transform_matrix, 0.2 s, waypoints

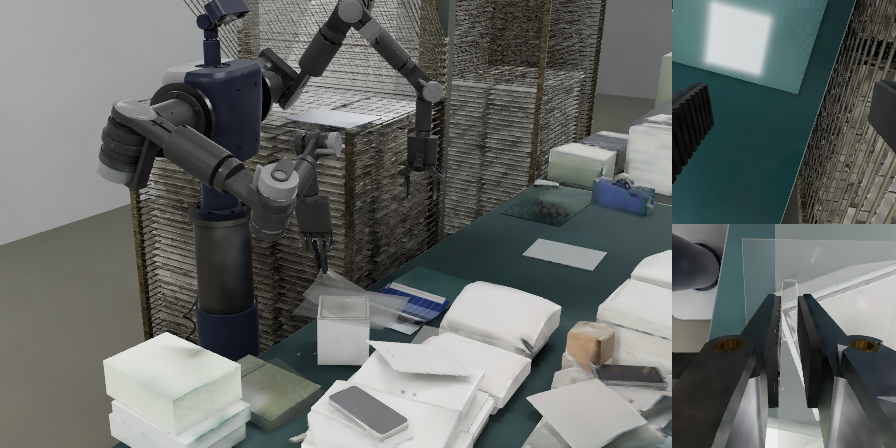R 322 -71 205, 9 14 -99, 100 -2 9, 9. L 461 408 260, 1 -2 -100, -100 2 -1, 75. Camera 943 -1677 951, -32 88 -34, 94 34 0
right matrix: 0.004 0.996 0.089 0.322 0.991 -0.016 0.135 -0.071 0.136 0.087 -0.987 0.205; gripper: 0.009
left matrix: -0.022 -1.000 0.008 0.461 -1.000 0.022 -0.021 0.408 0.021 -0.009 -1.000 0.260; gripper: 0.075

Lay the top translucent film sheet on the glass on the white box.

right matrix: -0.001 0.996 0.084 0.315 0.990 -0.011 0.141 -0.071 0.141 0.084 -0.986 0.196; gripper: 0.000
left matrix: -0.022 -1.000 0.008 0.461 -1.000 0.022 -0.023 0.408 0.023 -0.009 -1.000 0.260
